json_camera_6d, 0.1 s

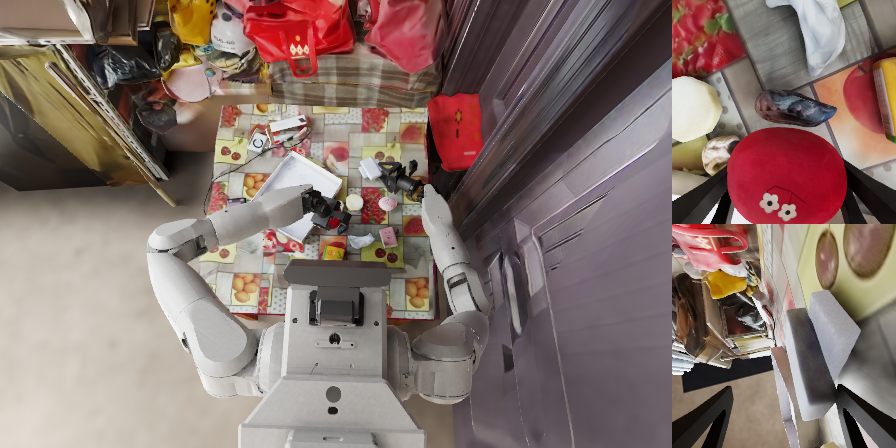R 178 -208 1498, -76 -49 43, 11 55 83, 73. L -10 -18 1423, 36 32 88, -42 90 -16, 66. Camera 1416, 0 -32 -95
{"right": {"position": [0.178, -0.208, 1.498], "rotation": [0.640, -0.679, 0.360, 0.112, 0.546, 0.830], "gripper": 0.073}, "left": {"position": [-0.010, -0.018, 1.423], "rotation": [0.835, 0.308, -0.456, -0.416, 0.896, -0.157], "gripper": 0.066}}

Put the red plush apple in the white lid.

{"right": {"position": [0.196, -0.197, 1.493], "rotation": [0.646, -0.671, 0.365, 0.119, 0.560, 0.820], "gripper": 0.075}, "left": {"position": [-0.013, -0.030, 1.404], "rotation": [0.837, 0.310, -0.451, -0.412, 0.900, -0.146], "gripper": 0.054}}
